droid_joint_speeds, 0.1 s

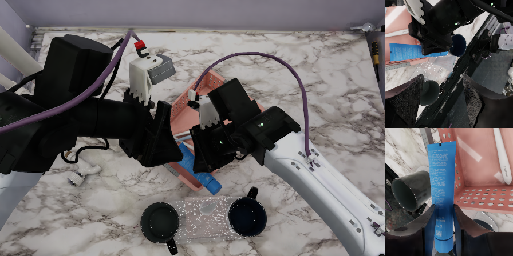R joints 33 106 89 -51 -28 9, 283 -14 141, 0 58 -81, 50 -71 -50, 23. L joints -26 94 105 -62 39 -8, 281 45 304, 15 -77 -61, -60 -57 57, 54. Camera 148 0 756, 34 1 -94, 2 -100 0

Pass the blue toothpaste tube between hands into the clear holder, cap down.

[-0.12, -0.53, -0.72, 0.81, -0.17, -0.03, 1.00, 0.00, 0.00, 0.00, 0.00, 0.00, 0.00, 0.37]
